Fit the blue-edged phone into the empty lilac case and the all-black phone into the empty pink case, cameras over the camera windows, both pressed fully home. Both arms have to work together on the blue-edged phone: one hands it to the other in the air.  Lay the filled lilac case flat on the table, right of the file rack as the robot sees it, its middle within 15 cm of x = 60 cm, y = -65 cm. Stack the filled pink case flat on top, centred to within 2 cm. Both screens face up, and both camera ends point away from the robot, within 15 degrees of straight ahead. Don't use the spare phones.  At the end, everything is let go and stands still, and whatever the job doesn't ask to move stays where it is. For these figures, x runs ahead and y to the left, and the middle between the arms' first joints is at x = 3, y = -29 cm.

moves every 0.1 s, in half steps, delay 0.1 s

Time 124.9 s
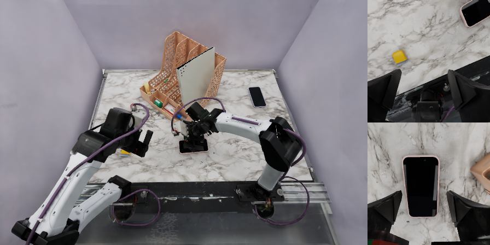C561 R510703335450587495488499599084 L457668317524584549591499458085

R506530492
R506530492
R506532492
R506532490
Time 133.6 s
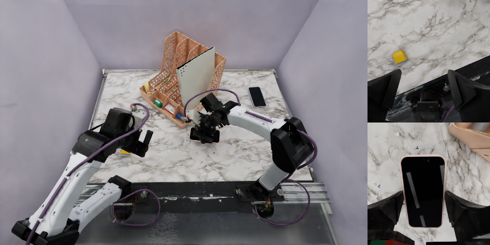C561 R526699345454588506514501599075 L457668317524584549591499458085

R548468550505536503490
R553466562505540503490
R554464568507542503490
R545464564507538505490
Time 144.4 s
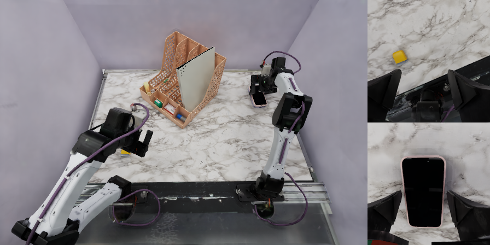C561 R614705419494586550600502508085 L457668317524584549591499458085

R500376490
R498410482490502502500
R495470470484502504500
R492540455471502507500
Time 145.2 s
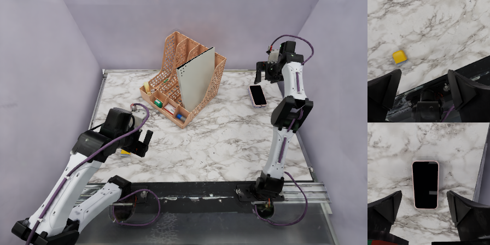C561 R615686421494585553600502508085 L457668317524584549591499458085

R498514490492502502500
R501510496
R502506500
R503496503
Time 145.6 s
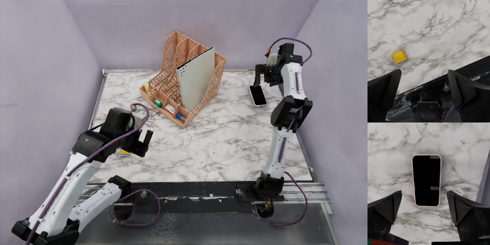C561 R614689418493587548600504508085 L457668317524584549591499458085

R501486506
R502484508
R501486506
R503490503
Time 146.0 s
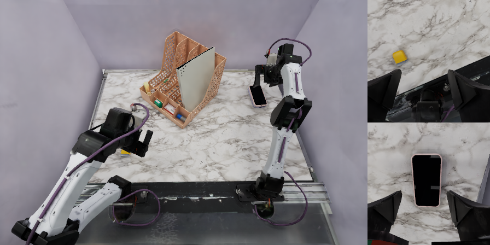C561 R614689418493587548600504508085 L457668317524584549591499458085

R502496502
hold
hold
hold
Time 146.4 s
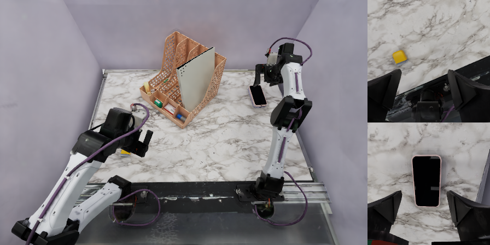C561 R614688419493587549600504508085 L457668317524584549591499458085

hold
hold
hold
hold
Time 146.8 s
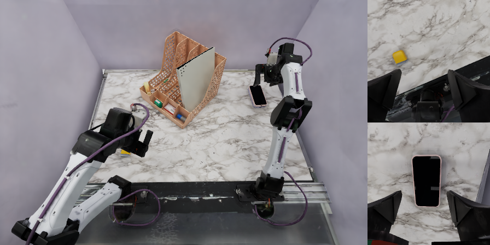C561 R614688419493587549600504508085 L457668317524584549591499458085

hold
hold
hold
hold
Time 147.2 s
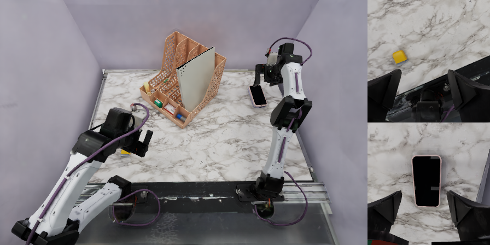C561 R614688419493587549600504508085 L457668317524584549591499458085

done
